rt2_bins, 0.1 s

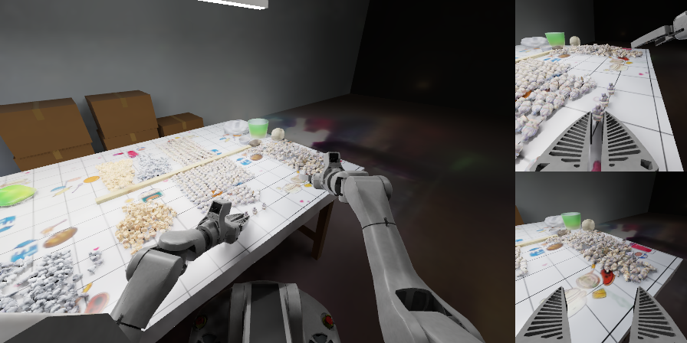R 506 -220 93, 88 2 -47, 1 -100 -2, 119. L 334 74 21, 80 -41 -44, -46 -89 0, 18. Base. Camera -240 25 558, 86 0 -51, 0 -100 0

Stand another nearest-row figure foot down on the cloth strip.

0 128 128 128 128 128 128 1 128 128 126 128 129 128 170 128 128 128
